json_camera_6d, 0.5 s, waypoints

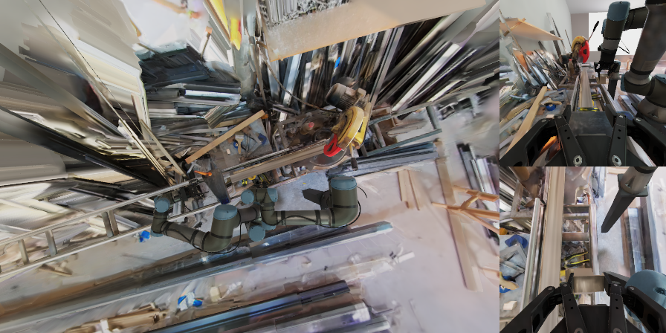R 77 144 1302, 32 -6 95, 31 95 -4, 58. L -292 134 1252, 92 -29 27, 31 95 -4, 71. Camera 1525, 0 -4 -100
{"right": {"position": [0.077, 0.144, 1.302], "rotation": [0.895, -0.308, -0.322, 0.312, 0.949, -0.041], "gripper": 0.058}, "left": {"position": [-0.292, 0.134, 1.252], "rotation": [0.249, -0.118, -0.961, 0.314, 0.949, -0.036], "gripper": 0.071}}

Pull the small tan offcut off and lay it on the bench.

{"right": {"position": [-0.061, -0.019, 1.324], "rotation": [0.896, -0.436, -0.079, 0.434, 0.900, -0.044], "gripper": 0.017}, "left": {"position": [-0.291, 0.133, 1.253], "rotation": [0.247, -0.119, -0.962, 0.310, 0.950, -0.037], "gripper": 0.072}}
